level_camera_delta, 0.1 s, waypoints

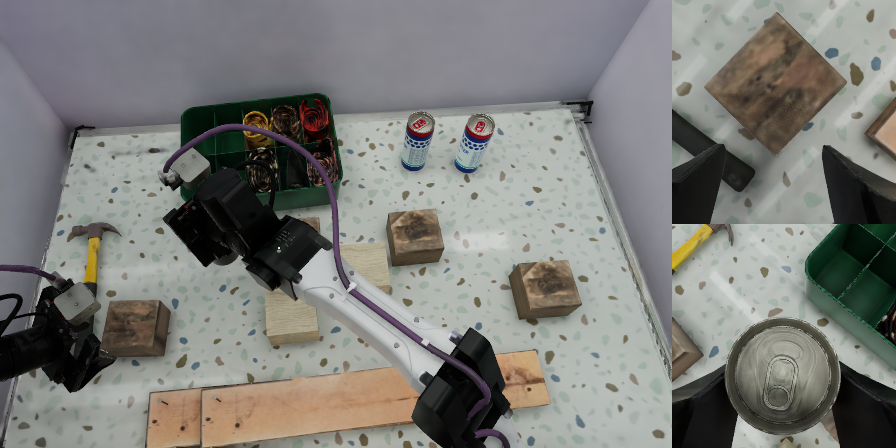R -210 690 372, -66 50 56, 64 0 77, 57. L -386 781 209, 50 70 52, 72 1 -70, 71. Camera 872, -1 88 47, 100 1 0

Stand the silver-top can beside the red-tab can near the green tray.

R496510504500500500478 L500500500499500499499
